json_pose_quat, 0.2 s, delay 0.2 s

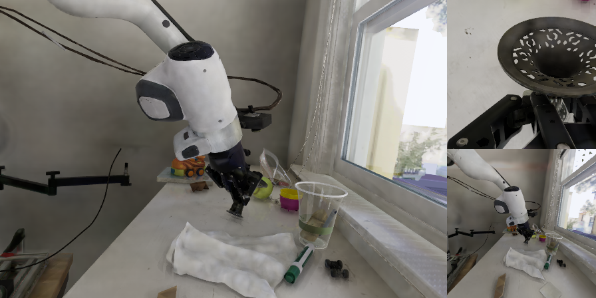R 536 -19 49, 44 37 -81, 63 -78 -2, 23. Camera 317 -586 240, 28 95 -14, 96 -27 8
{"arm": {"position": [0.536, -0.019, 0.049], "rotation": [0.108, -0.900, -0.313, -0.285], "gripper": 0.023}}

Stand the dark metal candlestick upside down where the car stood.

{"arm": {"position": [0.531, -0.019, 0.055], "rotation": [0.160, -0.825, -0.292, -0.456], "gripper": 0.000}}
